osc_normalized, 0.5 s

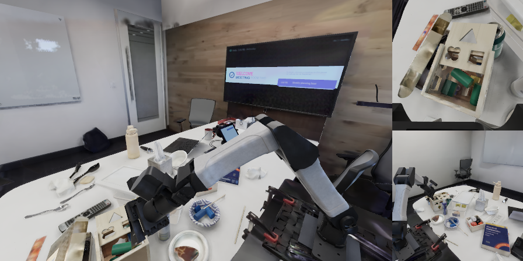R 413 385 195, 62 26 -74, 7 -96 -28, 50. Camera 87 534 648, 62 -71 -34, -75 -66 3

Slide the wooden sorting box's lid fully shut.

[0.434, -0.048, -0.072, 0.002, -0.003, 0.003, 1.00]
